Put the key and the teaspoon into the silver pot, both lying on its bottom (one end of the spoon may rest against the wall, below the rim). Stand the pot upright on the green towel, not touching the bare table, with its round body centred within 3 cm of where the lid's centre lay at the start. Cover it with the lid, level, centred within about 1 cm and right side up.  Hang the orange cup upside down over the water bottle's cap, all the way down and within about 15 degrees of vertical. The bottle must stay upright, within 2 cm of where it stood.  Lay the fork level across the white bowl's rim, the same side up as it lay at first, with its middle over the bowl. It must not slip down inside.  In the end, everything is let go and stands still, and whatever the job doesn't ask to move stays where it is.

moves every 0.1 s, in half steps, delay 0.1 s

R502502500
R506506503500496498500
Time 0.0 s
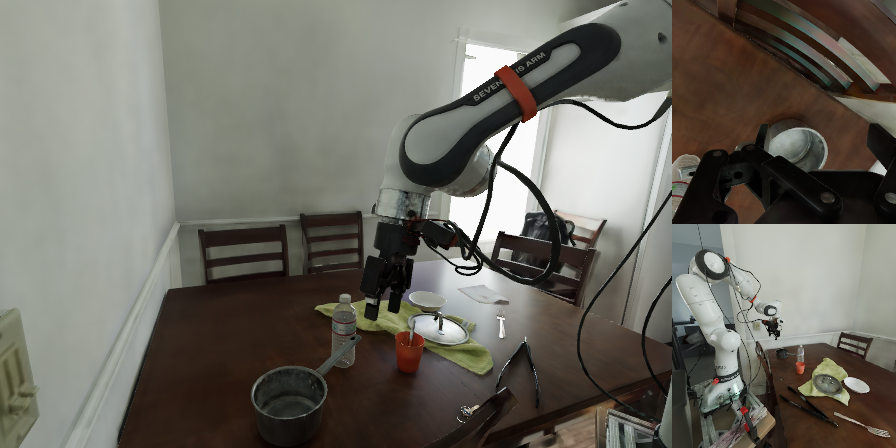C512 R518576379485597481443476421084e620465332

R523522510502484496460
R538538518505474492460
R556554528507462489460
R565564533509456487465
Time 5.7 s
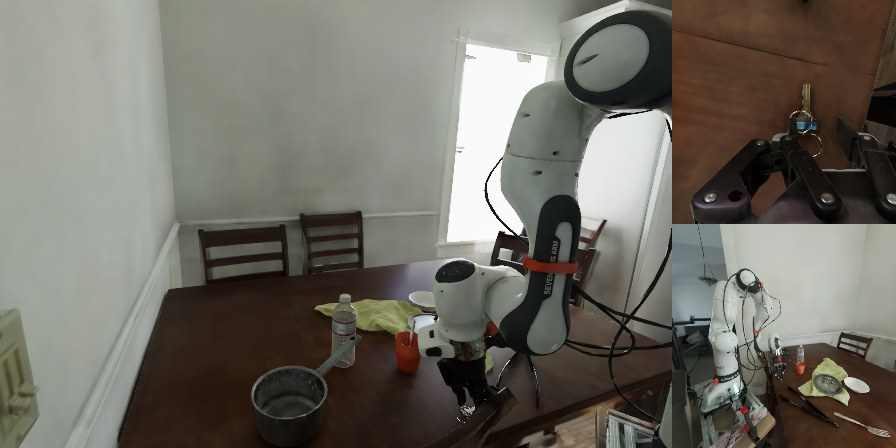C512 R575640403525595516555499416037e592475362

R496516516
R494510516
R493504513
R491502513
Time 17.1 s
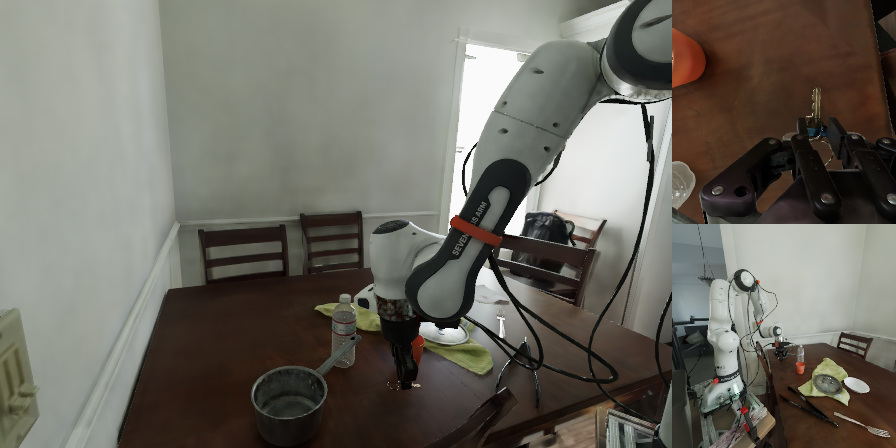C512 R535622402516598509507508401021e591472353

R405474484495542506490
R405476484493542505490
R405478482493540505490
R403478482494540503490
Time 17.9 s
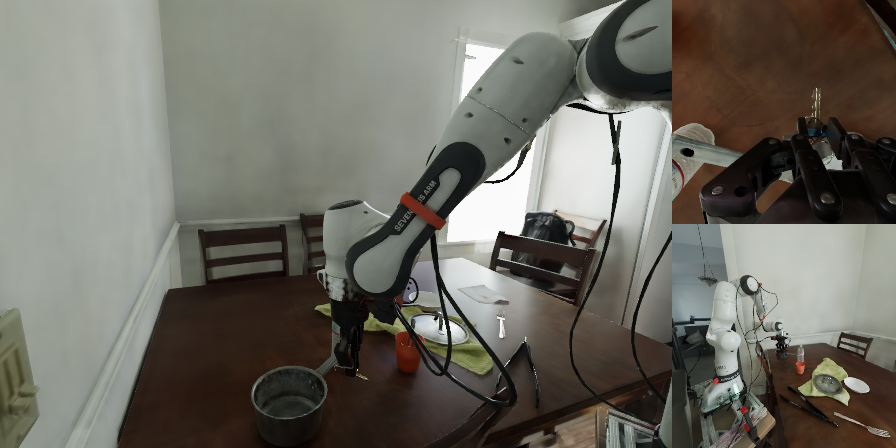C512 R507615400508600505465507407021e583475353

R399486482491540505490
R401490482491538505490
R411492481492536503490
R427494483492530503490
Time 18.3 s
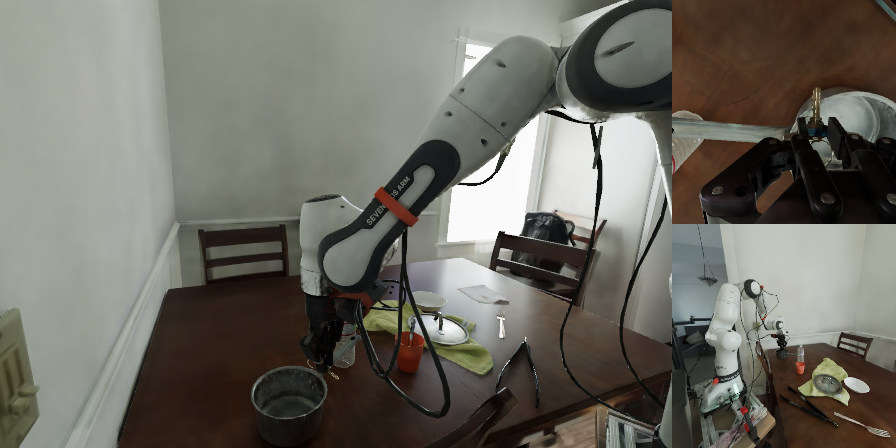C512 R492613399503600504447505415021e578479354

R439496484492524501490
R449496485492520501490
R457496486492518499490
R465496484492514499490
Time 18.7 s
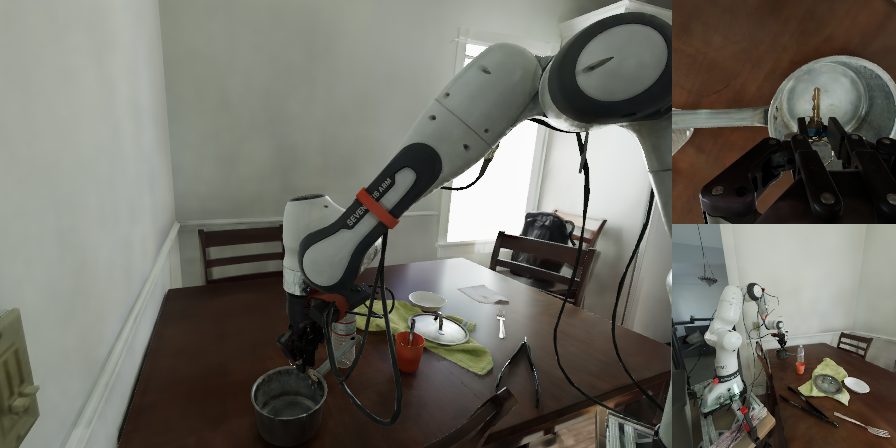C512 R483613398500600503437503423021e574482355

R473494485492510499490
R477494486492510497490
R479494488492510497490
R479494488492510497490
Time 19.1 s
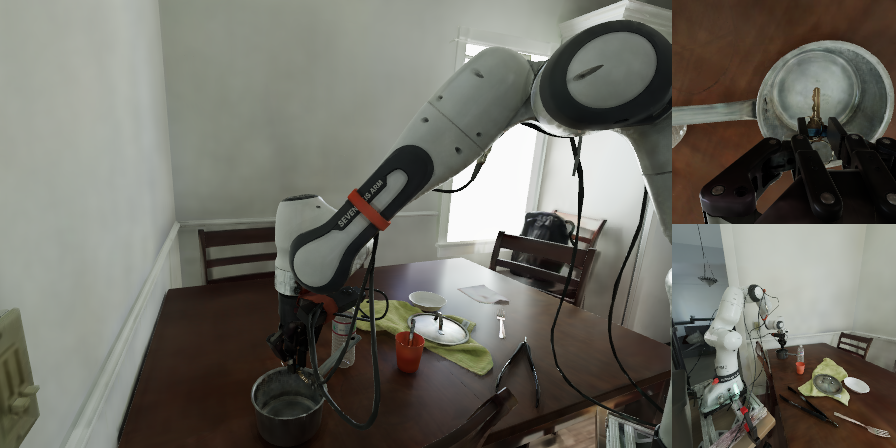C512 R479613398499600503433502426021e572483355

R477496488492508499490
R483496486492506497490
R491496487492504497490
R495494487492502497490
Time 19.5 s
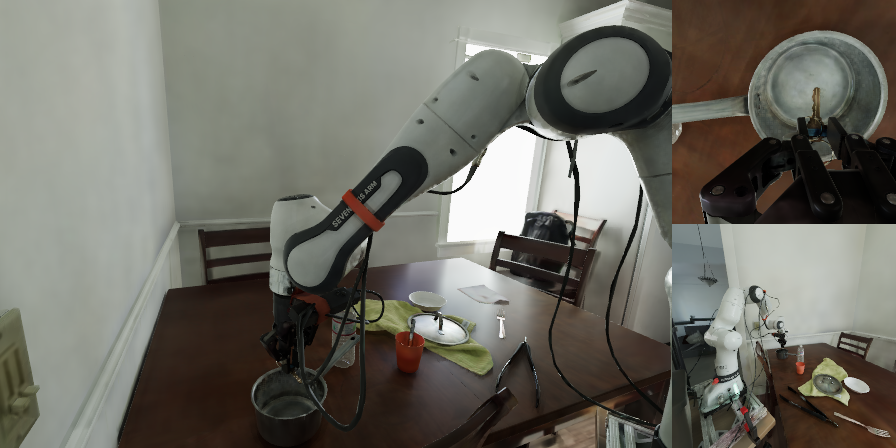C512 R477613398498600503430501429021e570484355

R499494488492502497490
R499492488494502497490
R499492488494502497490
R499492490494500497490
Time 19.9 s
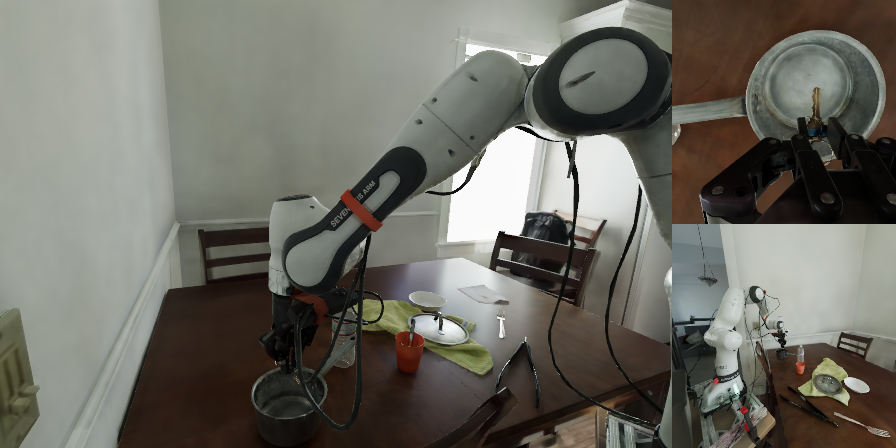C512 R476613397499600502429500429021e570484355

R499494494
hold
hold
hold
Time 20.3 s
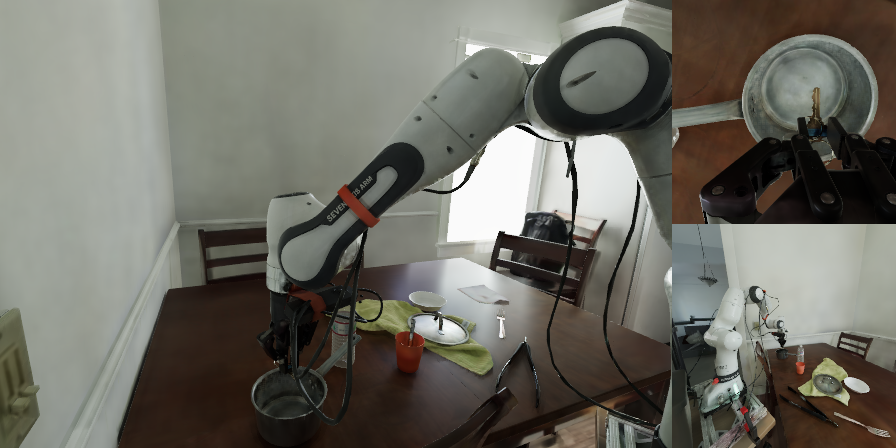C512 R476612396500600500428500430021e570485355

hold
hold
hold
hold
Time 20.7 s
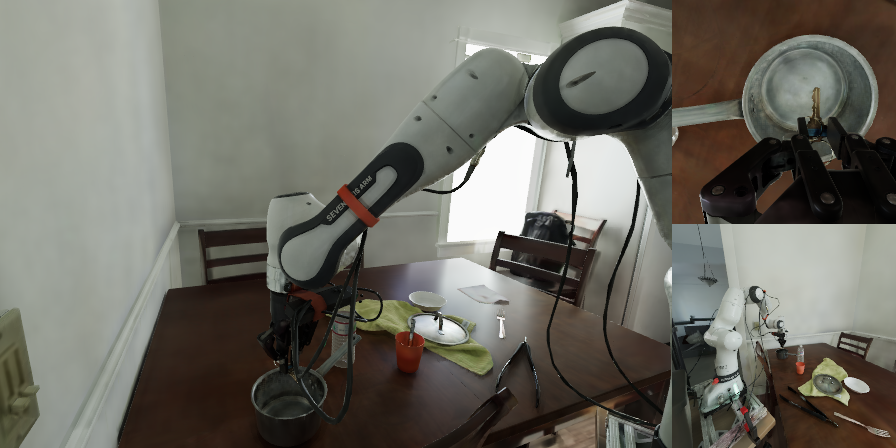C512 R476612396500600500429500429021e570485355

hold
hold
R500530500
R502560500
R502582500
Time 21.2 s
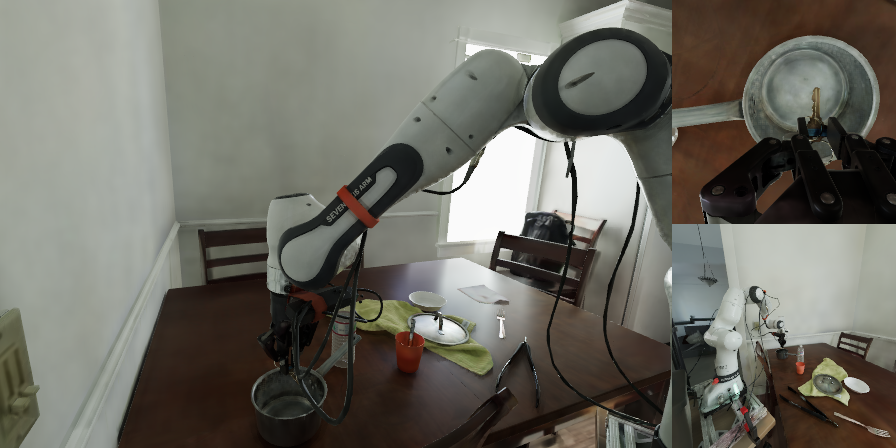C512 R476613396500600499429500429021e569485356

R498592502
R496588504
R494574503
R492556503
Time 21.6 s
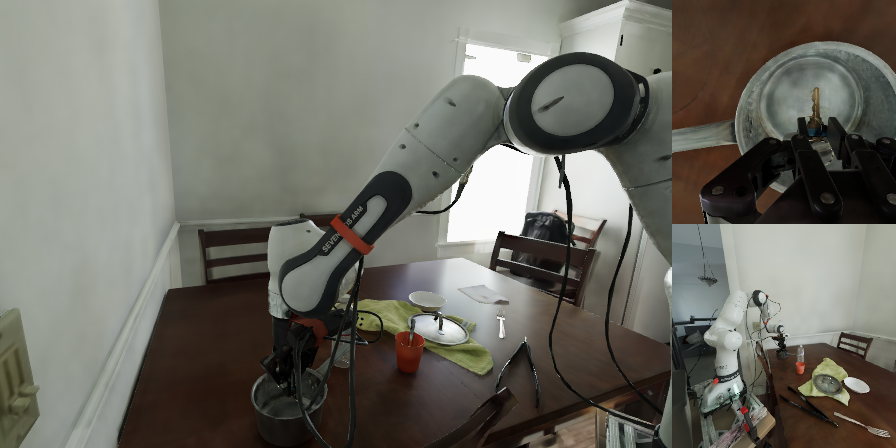C512 R478626396502600499429500429021e565490358

R490542503
R487528505
R487522505
R488518503
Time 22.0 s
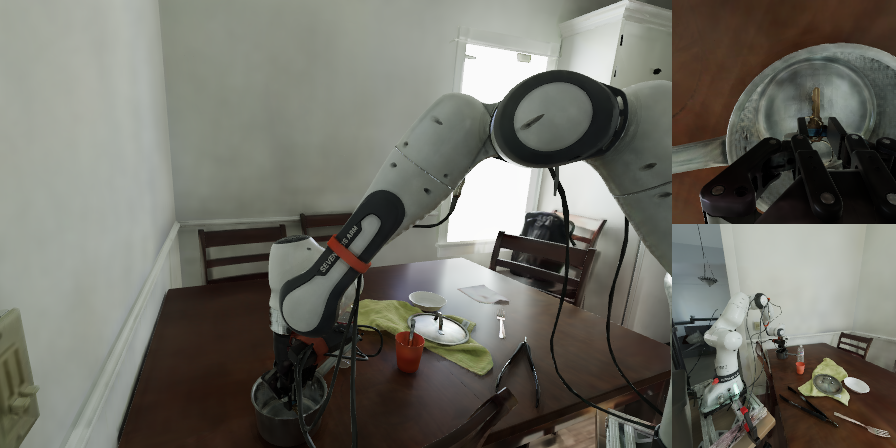C512 R478633396502600499429500429021e562494359

R488518503
R490520503
R490522503
R490522503
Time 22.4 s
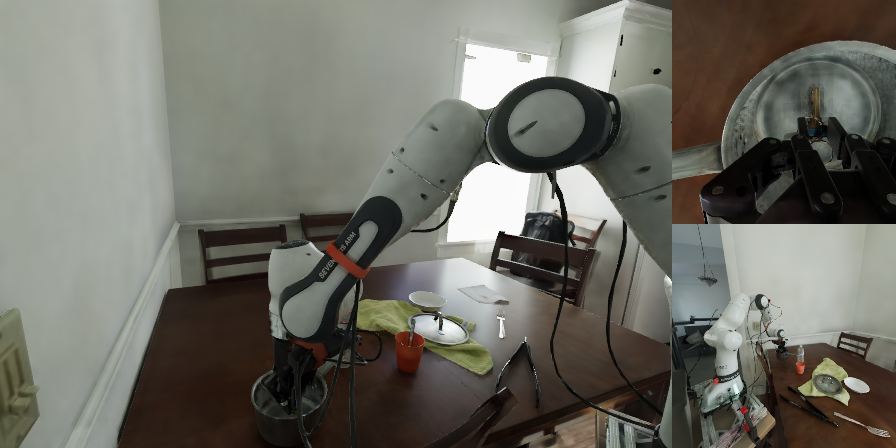C512 R478635396502600499429500429021e561495360

R490516503
R490508503
R490502501
R490500501
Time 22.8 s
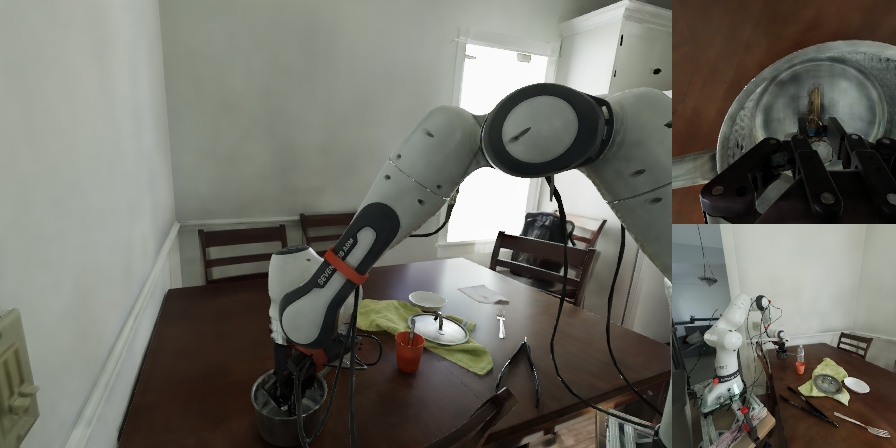C512 R478638396502600499429500429021e560497360

R490500501
R490500501
R494500499502500502514
R496502500502500500508
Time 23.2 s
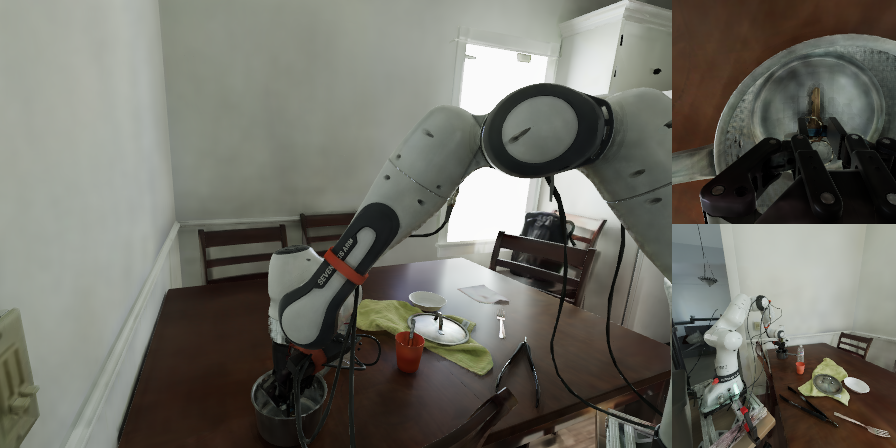C512 R477637396500600499429500429021e560497360

R500502500502500500508
hold
hold
hold
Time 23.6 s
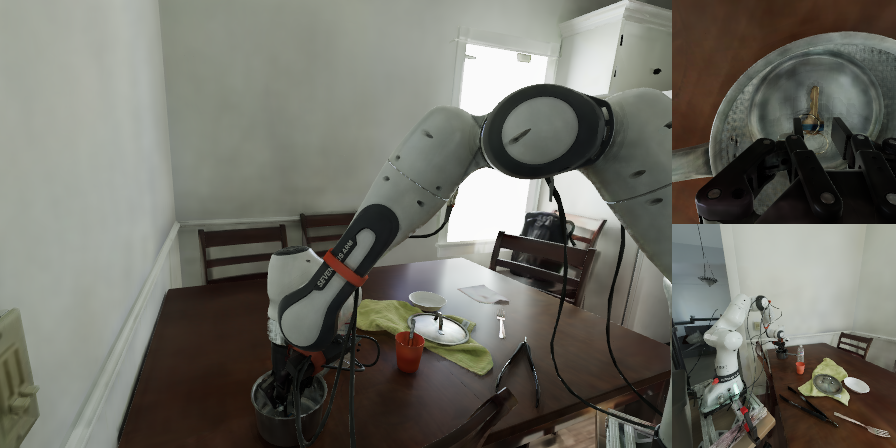C512 R476638396500600500430500429029e559497360

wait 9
R502490498
R502480498
R502440498
R502400498
R514362505502504500500
R531338509502508498500
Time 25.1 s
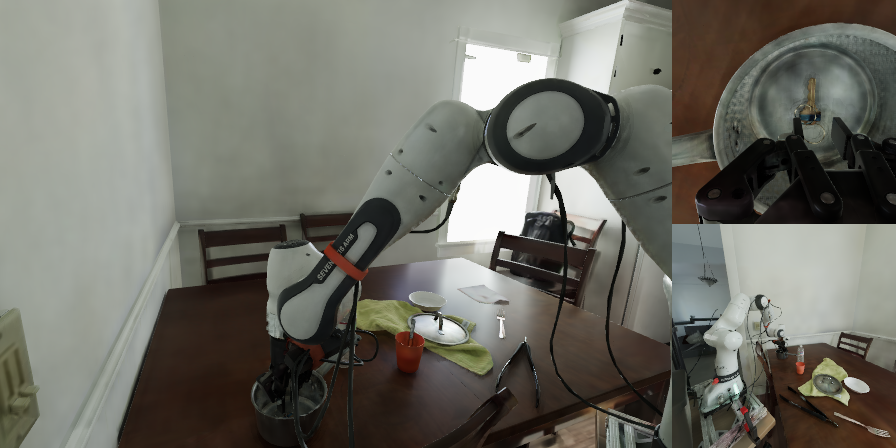C512 R475632397498600501429499429029e561494359

R562366522506516499500
R587402533510524499500
R603440536512528499500
R607464539514530499507
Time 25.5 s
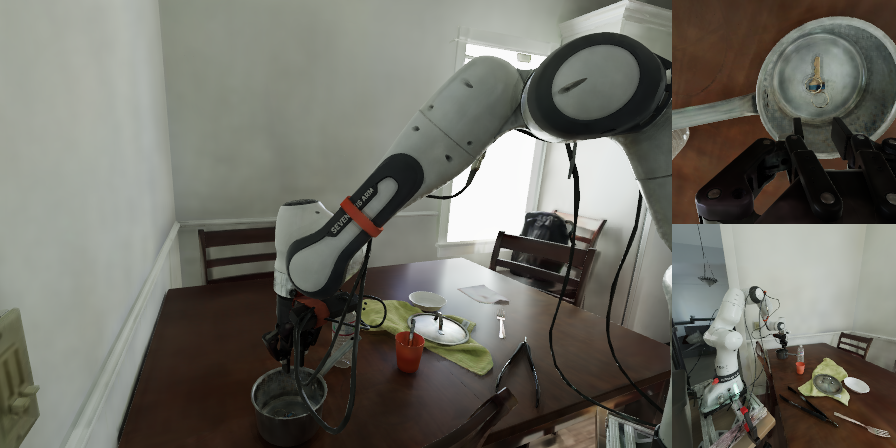C512 R479614403497600505424501435029e570485355

R600474540516530502507
R596474542516530504505
R594472542516530504500
R594470542516530506500
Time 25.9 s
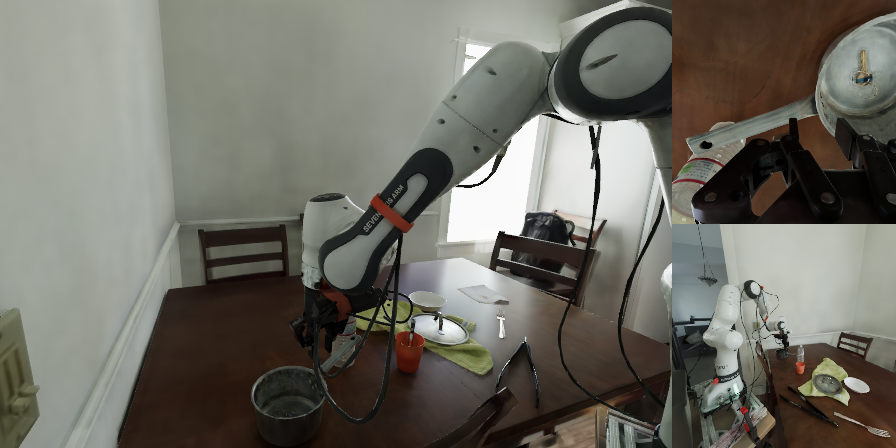C512 R492612411498599513414505449036e577479353

R592470541516530506500
R592472541516530506500
R590474541516530506500
R588478541515530508500
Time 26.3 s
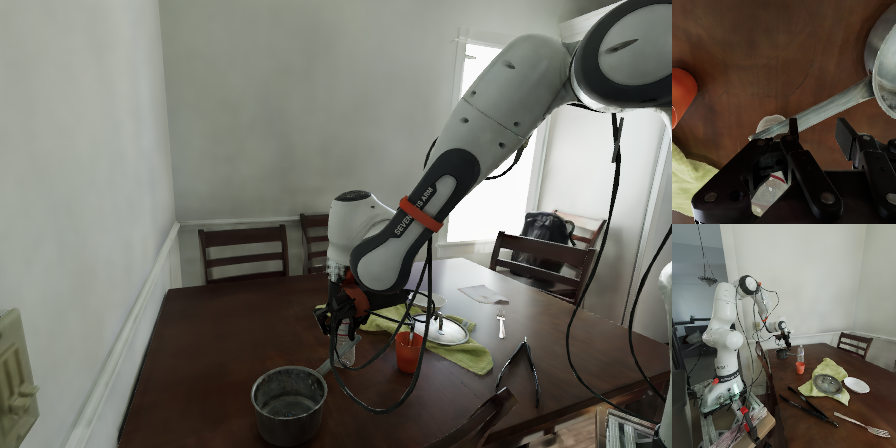C512 R505609420499598522407507464036e582476352

R588480541515530508500
R589482539515530508500
R587484539516530506500
R586486541516530506500
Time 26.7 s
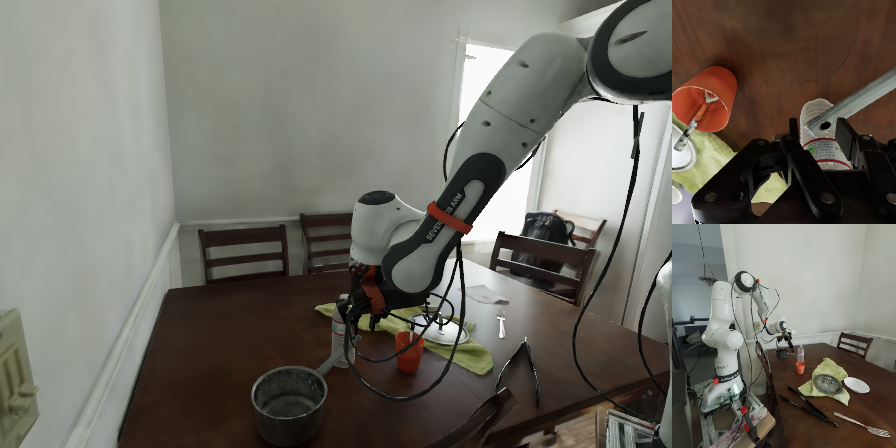C512 R518608429501595531402508480036e587473352

R584486541515530508500
R582488542515530508500
R582490542515530508500
R580490542513530507500
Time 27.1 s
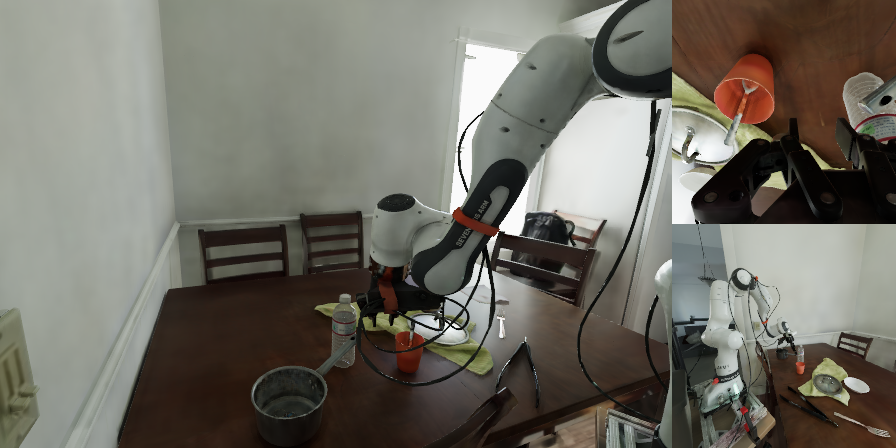C512 R530607437504592539400506496036e590472352

R573490537513526507500
R556490528510520505500
R546490521510518505500
R537492516508514505500
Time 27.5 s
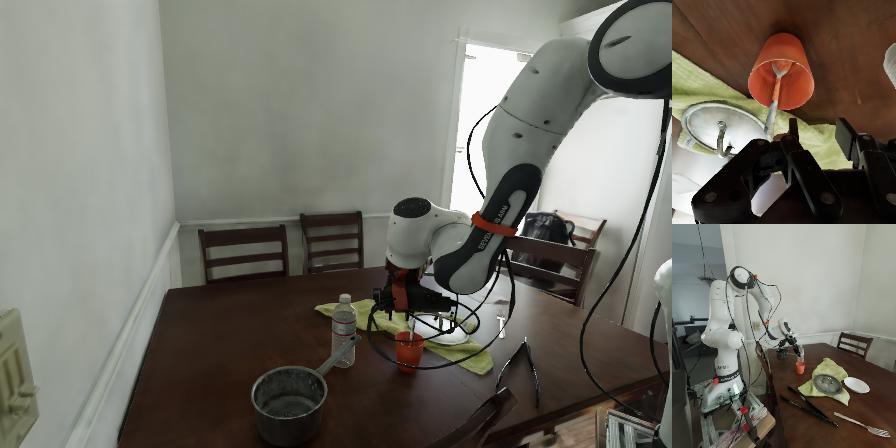C512 R541607445508589544401504510036e592472354

R533492513506512505500
R529494511506510503500
R523494508504508502500
R519494508504506502500
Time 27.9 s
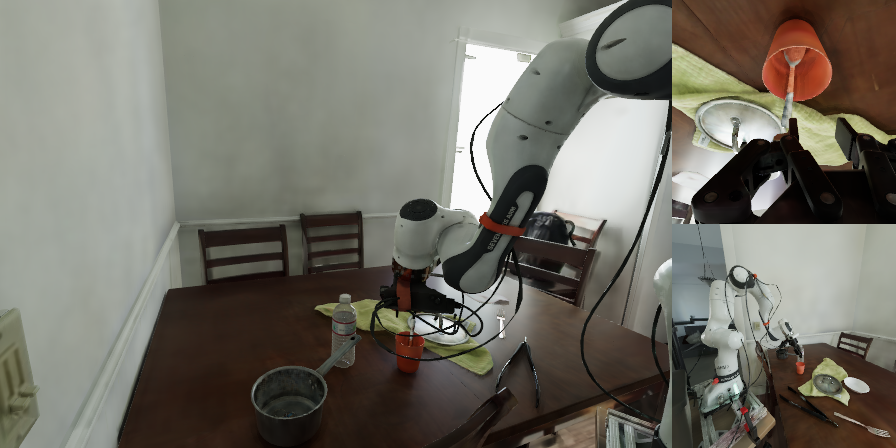C512 R546607447510588547401502517036e593472354

R517494508504506502500
R517494508504506502500
R517496508504506502500
R516496506
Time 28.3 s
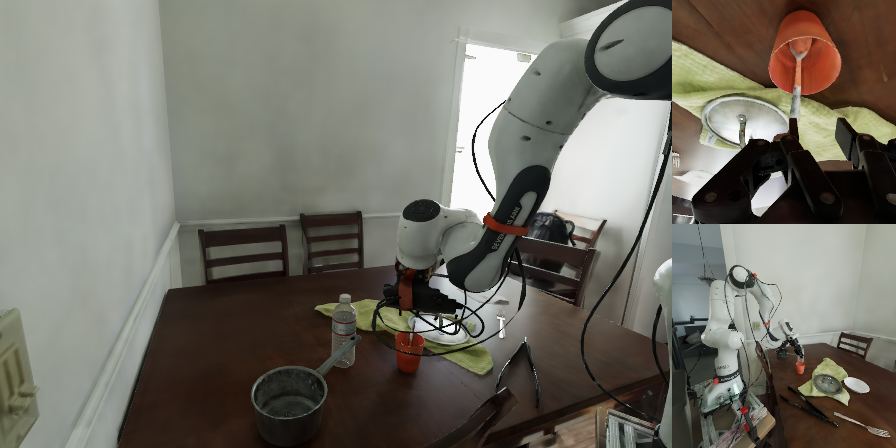C512 R548607449511587548402500521036e593472354

R512498503
R506498501
R504498498
R502498498
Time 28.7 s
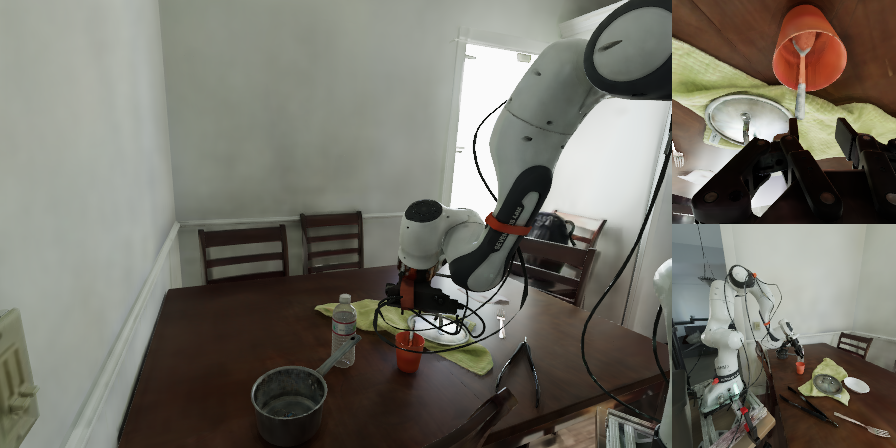C512 R550607450511587549402500522036e593471354

R502498498
R502498498
R502498498
hold
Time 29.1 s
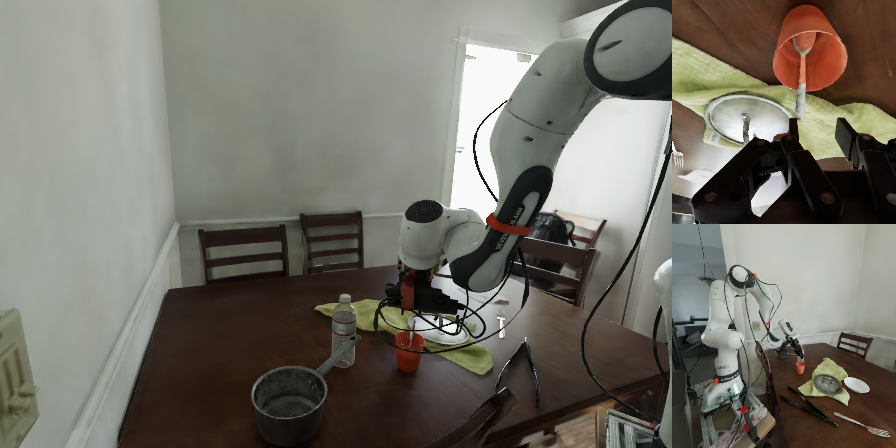C512 R550607450511587549402500522036e593471354

hold
hold
hold
hold
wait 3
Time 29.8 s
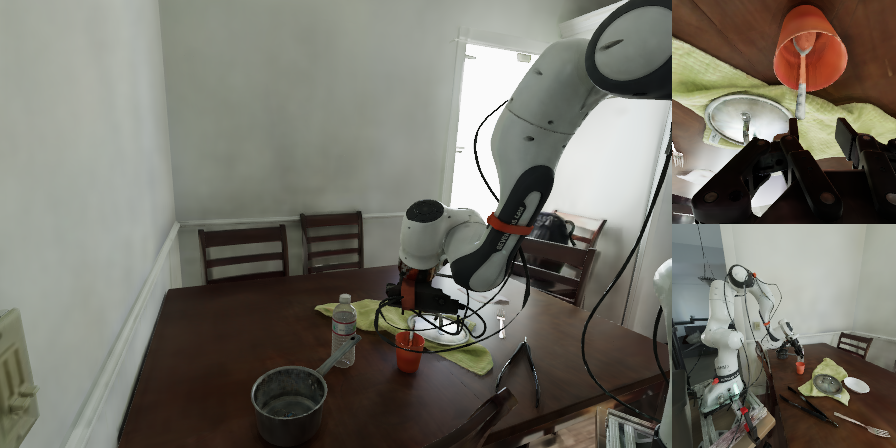C512 R550606450510587549402499522036e594471354

hold
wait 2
R507520511500510498500
R512536517500516498500
R516550522500520498500
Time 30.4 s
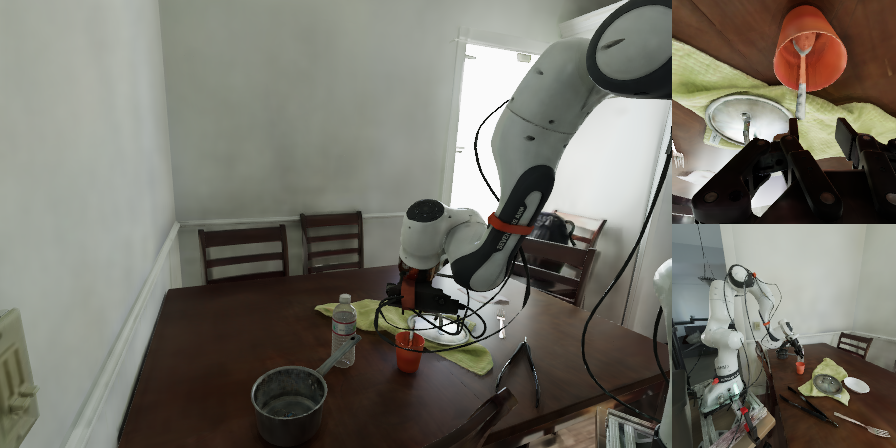C512 R550607450511587549403499523036e594471354

R515556528500520496500
R511554531500518496500
R503542532502514498500
R499536534502510498500
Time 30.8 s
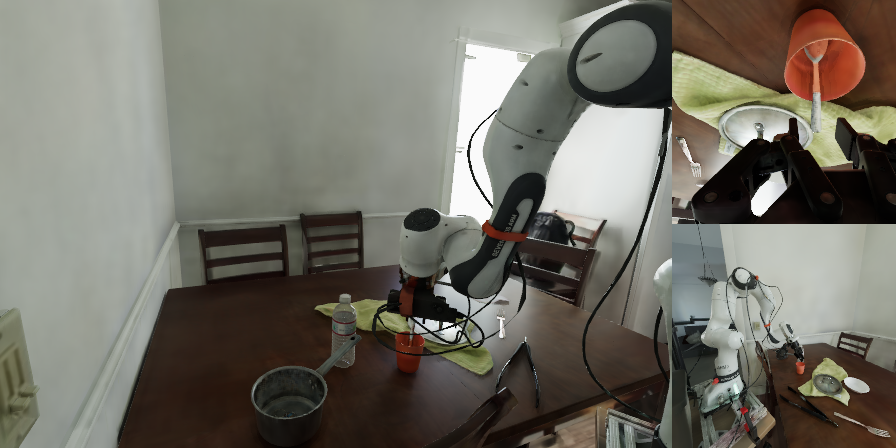C512 R553612450516587547405500531036e589473356

R495534532502506500500
R495532532
R495532532
R497532532
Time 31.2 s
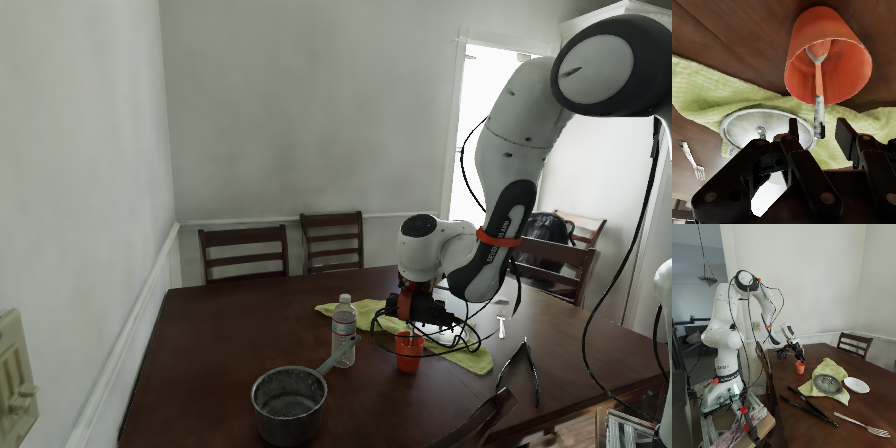C512 R554615452517587547406500533036e586475357

R497532530
R495526528
R494522523
R492518521
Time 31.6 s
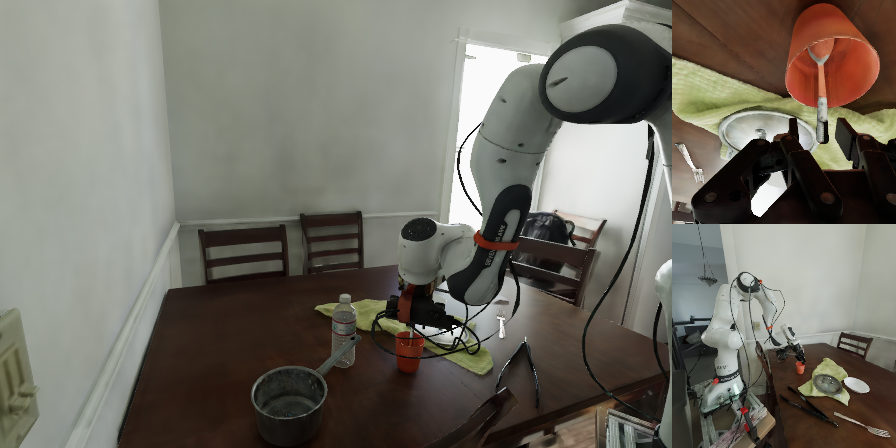C512 R555617453517587547406500534036e584477358

R492516521
R492514519
R492514519
R492514517500502500464
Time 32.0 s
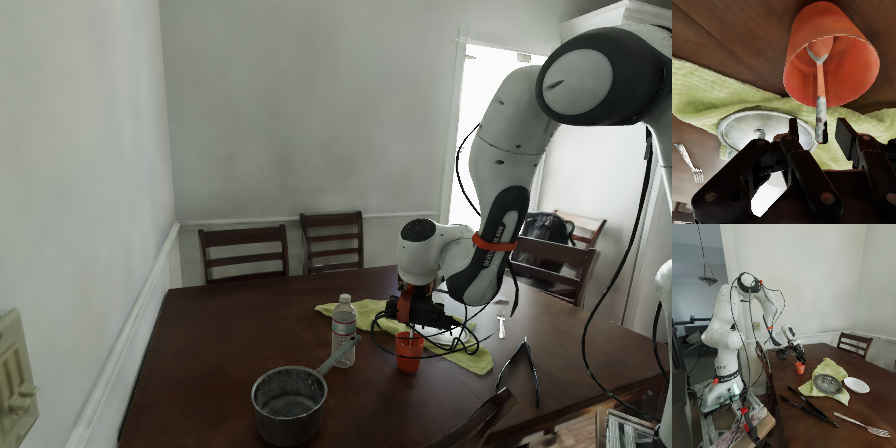C512 R554617454517587547406500534036e583478359

R495512512500500500464
R495508506500500498467
R498504502498498498477
R498498498498498500486
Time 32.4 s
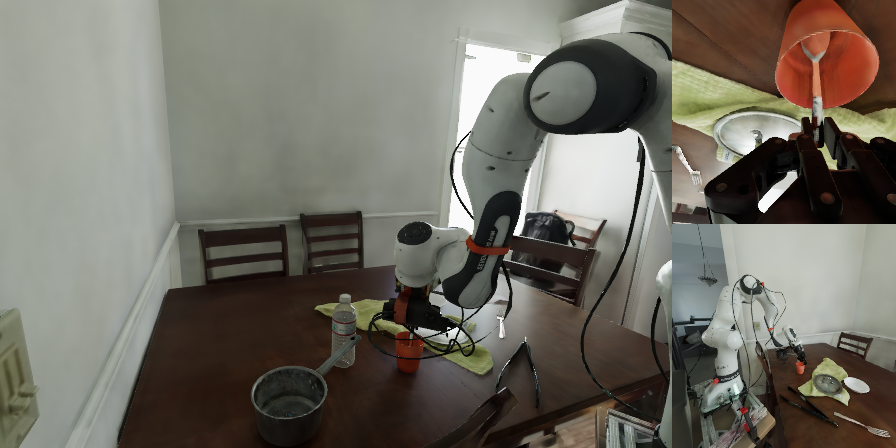C512 R554619456517586547406500535013e580479360

R500498496498498500488
R504496496498498498488
R504496496498498498488
R504496496
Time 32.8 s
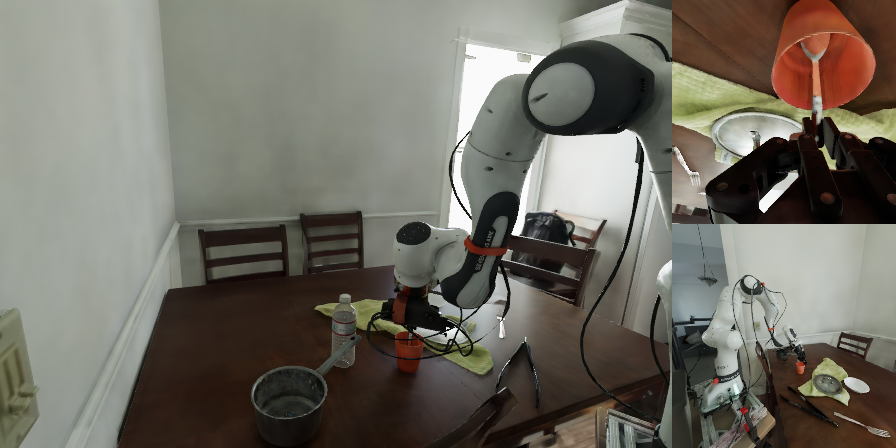C512 R553619456517587547406500535012e580480360

R504496496
R504496496
R504496496
R504496496
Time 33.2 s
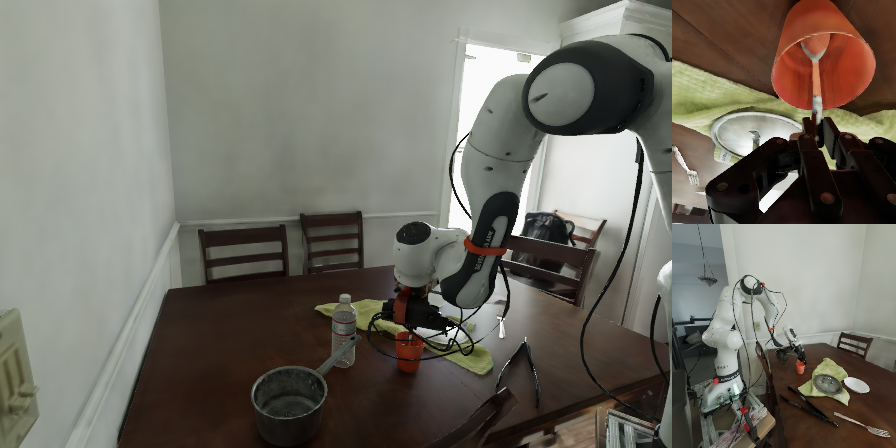C512 R553619456517587547406500534012e580480361

R502496496
R502496496
R503496494
R502496496
R500496496
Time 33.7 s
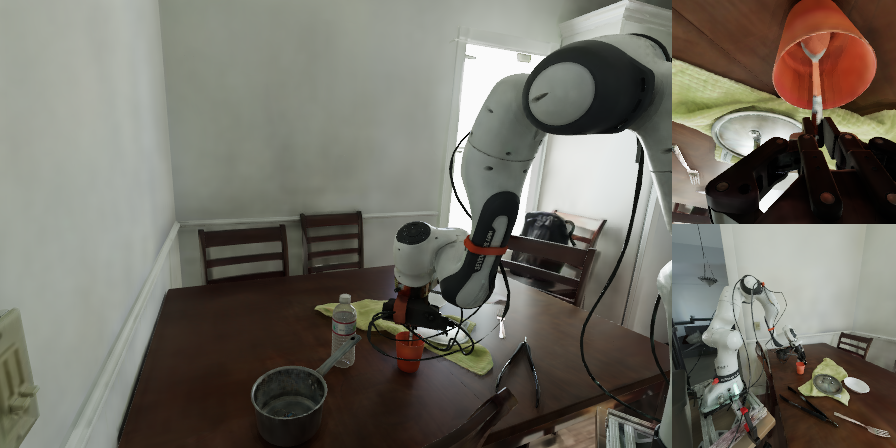C512 R553619456518587547406501534012e580480361

R500498496
R500500496
hold
hold
